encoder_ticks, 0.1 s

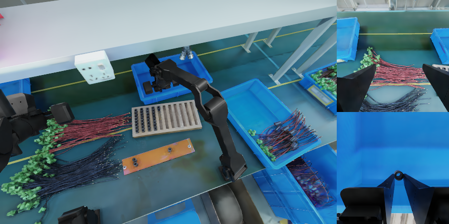R joints 21 133 115 -52 8 17, 507 -130 74, 37 0 -93, 3 -100 2, 14. L joints 0 71 74 -45 1 0, 353 299 282, 75 -1 -66, -1 -100 1, 86. Camera 0 -16 715, 47 -15 -87, -30 -95 0
2288,3558,3362,1456,2138,2247,14,2050,2855,2888,1540,2056,2049,86

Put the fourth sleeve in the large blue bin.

2283,3587,3387,1436,2126,2246,10,2050,2855,2888,1540,2056,2049,86
